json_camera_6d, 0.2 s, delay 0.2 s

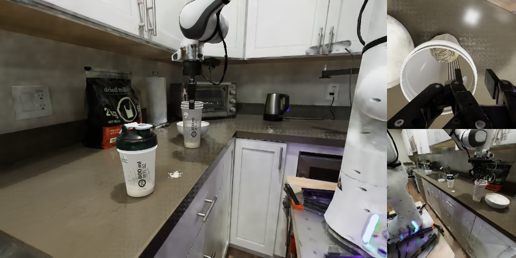R -6 -92 747, 0 97 24, 0 24 -97, 35. Camera 261, 0 -97 -23
{"arm": {"position": [-0.006, -0.092, 0.747], "rotation": [1.000, -0.001, -0.003, -0.003, 0.235, -0.972], "gripper": 0.035}}

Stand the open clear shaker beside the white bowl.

{"arm": {"position": [-0.005, -0.122, 0.740], "rotation": [1.000, -0.001, -0.005, -0.005, 0.235, -0.972], "gripper": 0.035}}
